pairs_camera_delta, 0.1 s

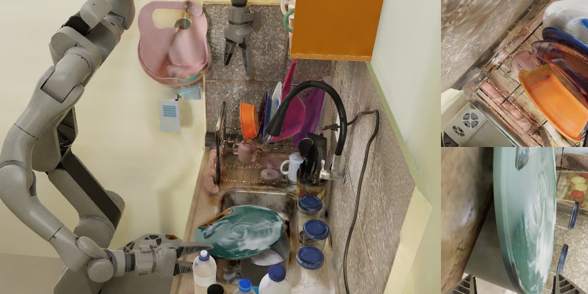R -44 351 1401, 91 4 41, 17 -94 -28, 65. L 64 -298 1662, -1 83 56, 62 44 -65, 119. Camera 1246, 0 -83 -56

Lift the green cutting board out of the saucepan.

R: position x=+32 y=+1 z=+11 rotation rx=+0.3 ry=+1.3 rz=-0.4
